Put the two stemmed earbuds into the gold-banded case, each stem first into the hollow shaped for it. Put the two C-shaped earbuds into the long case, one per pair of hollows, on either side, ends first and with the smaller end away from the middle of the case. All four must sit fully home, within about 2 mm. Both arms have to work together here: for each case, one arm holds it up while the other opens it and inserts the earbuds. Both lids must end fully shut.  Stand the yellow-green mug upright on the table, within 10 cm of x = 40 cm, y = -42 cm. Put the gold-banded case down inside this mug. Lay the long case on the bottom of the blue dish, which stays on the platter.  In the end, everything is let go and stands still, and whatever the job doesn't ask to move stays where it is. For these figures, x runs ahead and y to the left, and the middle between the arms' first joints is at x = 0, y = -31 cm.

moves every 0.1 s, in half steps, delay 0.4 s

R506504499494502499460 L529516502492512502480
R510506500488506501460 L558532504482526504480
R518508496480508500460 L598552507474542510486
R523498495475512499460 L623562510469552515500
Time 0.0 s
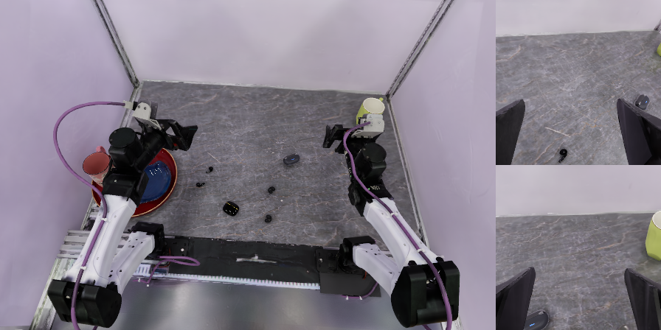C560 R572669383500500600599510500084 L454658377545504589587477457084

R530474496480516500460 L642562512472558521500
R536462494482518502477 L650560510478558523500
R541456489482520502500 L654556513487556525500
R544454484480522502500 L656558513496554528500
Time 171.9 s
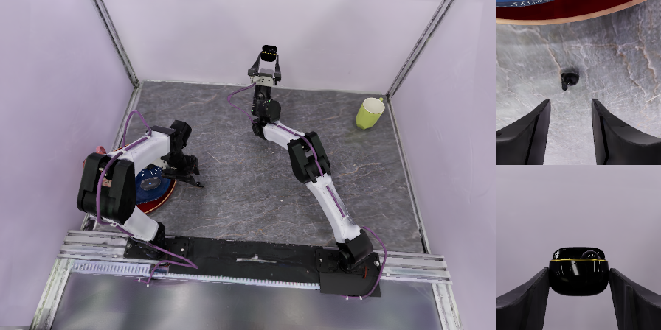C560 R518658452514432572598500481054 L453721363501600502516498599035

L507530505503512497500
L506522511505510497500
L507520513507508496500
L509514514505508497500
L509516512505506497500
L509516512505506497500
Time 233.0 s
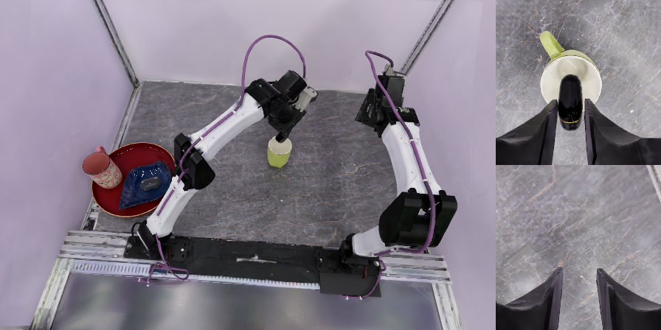C560 R596673395529563572591504460030 L532685388541584534564499423022

R500504500 L500506500
R500504500 L500506500
R500504500 L500506500
R500504500 L500506500
R500504500 L500506500
R500504500 L500506500
R500504500 L500506500
R500504500 L500506500
L500506500
L500506498
L500506498
L496522499
L490538502497500503490
L493556504497500503490
L506550509500500500490
L511544514502500498490
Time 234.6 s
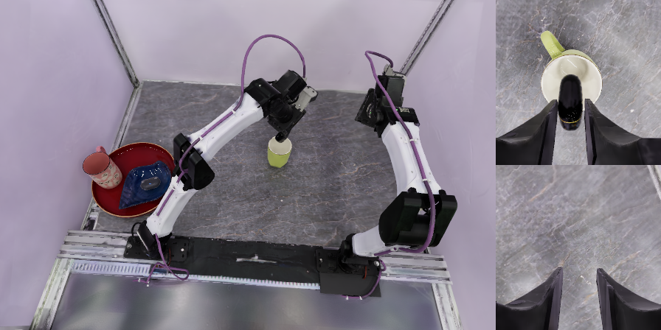C560 R596673396529563572591504460030 L532685388541585534564500423022

L514536517
L514530515501500496490
L509534512
L509530514500500500490
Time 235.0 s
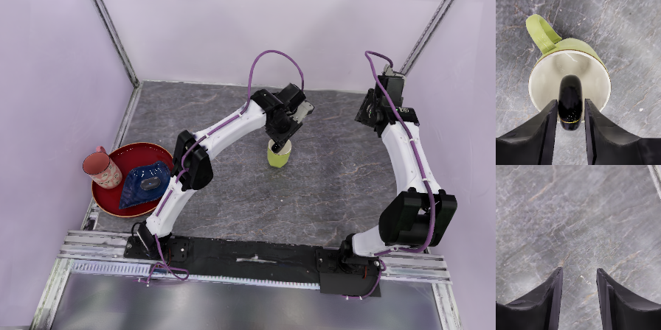C560 R596674396529563572591504460030 L530699387535589528564500423022

L507538513
L504540509
L504542509497500503490
L502542508
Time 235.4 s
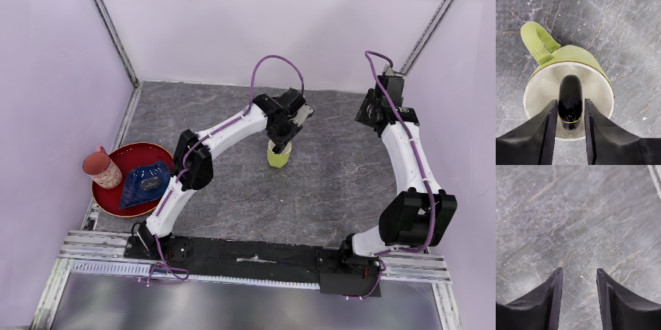C560 R596674396529563572591504460030 L531703387535589529564500423022

L502542508
L502540508497500505490
L502538508
L502538508
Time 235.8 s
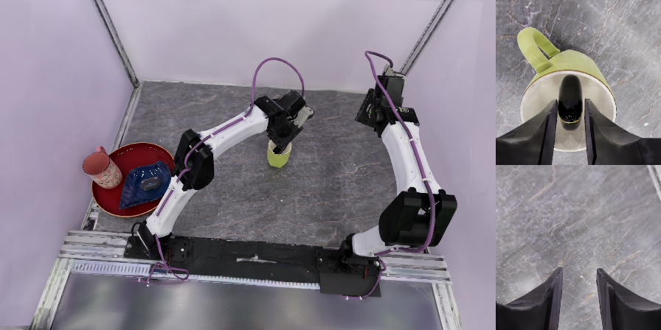C560 R596674396529563572591504460030 L532705388535589529564500423022

L502528508
L502520508
L501518506
L499520504
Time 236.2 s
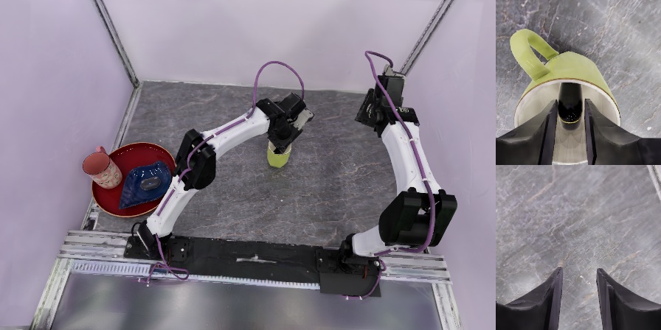C560 R596674396529563572591504460030 L532709388534590528564500423022

L499520504
L499520504
L497518503
L497510503
